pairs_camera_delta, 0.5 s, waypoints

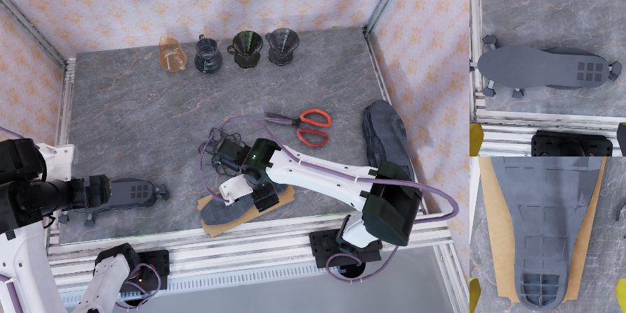R 59 85 801, 2 33 94, -45 -84 30, 93. L -347 75 631, -9 1 100, 99 -11 9, 93. Camera 878, -2 -33 -94

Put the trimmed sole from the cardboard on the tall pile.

R: position x=-7 y=+6 z=+28 rotation rx=+1.3 ry=-1.7 rz=+1.6 | L: position x=+0 y=+0 z=+0
